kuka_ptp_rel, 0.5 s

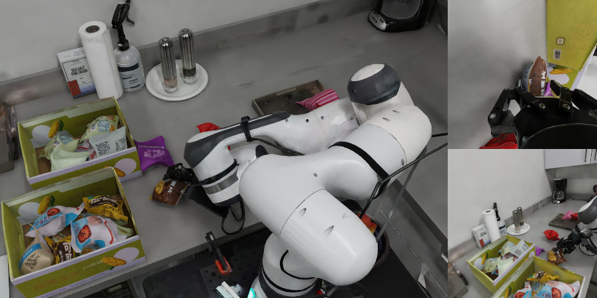R joints -73 85 48 -148 5 212 -32, 452 104 48, 50 56 -66, 30 61 73, 74. Camera -301 267 1103, 59 -25 -76, -40 -92 -1

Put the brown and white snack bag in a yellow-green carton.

PTP_REL {A1 0.26, A2 -0.61, A3 -0.57, A4 -0.10, A5 -1.55, A6 -0.24, A7 1.79}
GRIP(73.7)
